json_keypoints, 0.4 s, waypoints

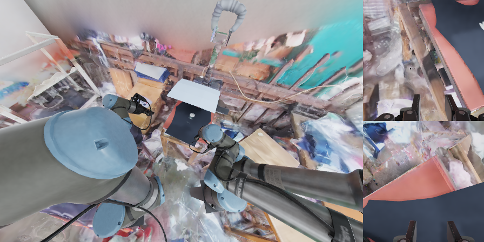R 359 -219 107, 41 -15 -90, -44 83 -34, 40. L 569 137 121, 38 -52 -77, -72 -68 11, 34. Camera 53 5 747, 55 -12 -83, -12 -99 7
{"right": {"points": [309.8, -200.2, 214.9, 372.3, -243.4, 117.2, 345.6, -193.7, 96.7]}, "left": {"points": [524.0, 200.0, 212.7, 549.5, 119.1, 123.6, 588.5, 155.7, 117.8]}}

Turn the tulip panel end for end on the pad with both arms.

{"right": {"points": [397.1, -103.9, 213.6, 446.9, -149.3, 109.8, 444.7, -89.7, 100.3]}, "left": {"points": [524.0, 200.1, 212.6, 549.5, 119.2, 123.6, 588.6, 155.8, 117.7]}}
